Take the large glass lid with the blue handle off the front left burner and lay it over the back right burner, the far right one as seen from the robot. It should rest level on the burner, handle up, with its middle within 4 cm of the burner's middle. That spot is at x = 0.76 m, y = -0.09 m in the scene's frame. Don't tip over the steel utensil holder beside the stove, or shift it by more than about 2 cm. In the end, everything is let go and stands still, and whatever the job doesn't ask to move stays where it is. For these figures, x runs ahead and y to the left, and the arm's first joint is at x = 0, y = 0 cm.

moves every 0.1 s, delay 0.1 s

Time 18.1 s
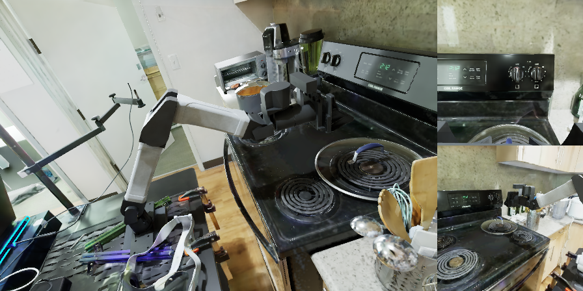C532 R568582384599500513513499401050

R486558500498500522500
R486558500498500522500
R487556500498500521500
R488551500498500520500
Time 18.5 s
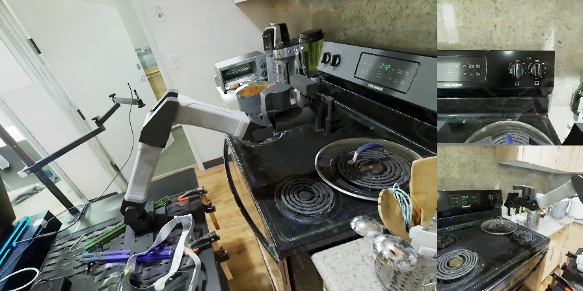C532 R567584384599503513513499401050

R489544500498500518500
R491538501498500516500
R492533501498500514500
R493528500499500512500
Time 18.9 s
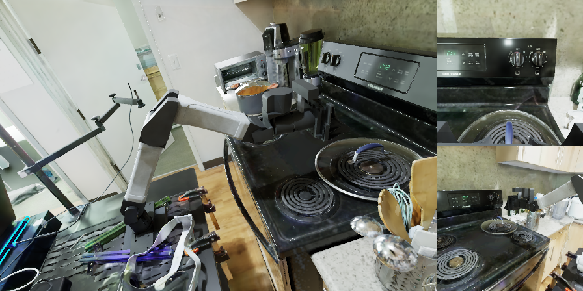C532 R566590384599510513513499401050

R494523501499500509500
R496518501499500507500
R497513501499500505500
R499509500500501503500
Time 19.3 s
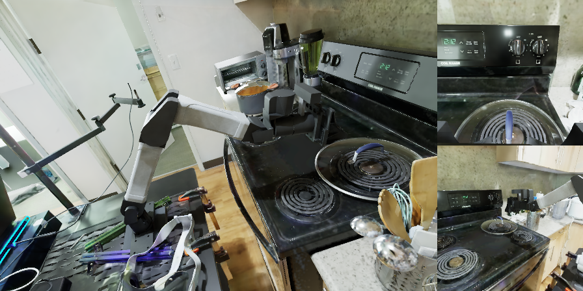C532 R564594384598517513513499401050

R500505499
R501502499
R501502499
hold
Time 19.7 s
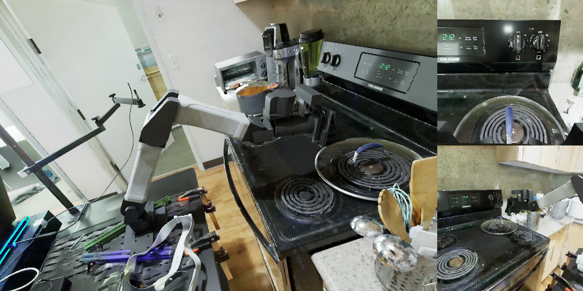C532 R564596383597519513513500401050

hold
hold
hold
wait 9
R501497501
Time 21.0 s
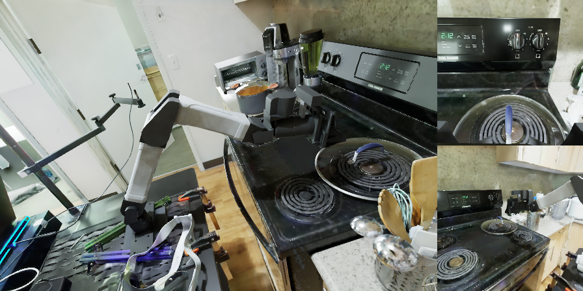C532 R564596383597520512513500401050

R501498500
R501498500
hold
hold
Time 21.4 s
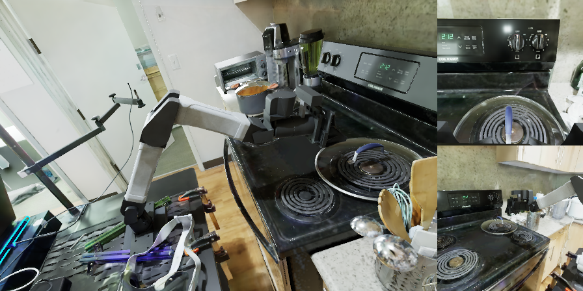C532 R564596383597519512513500401050

hold
hold
hold
hold
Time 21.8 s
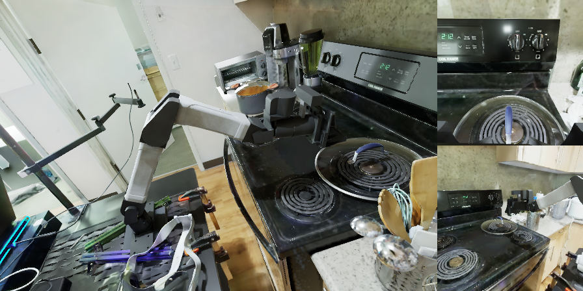C532 R564596383597519512513500401050

done
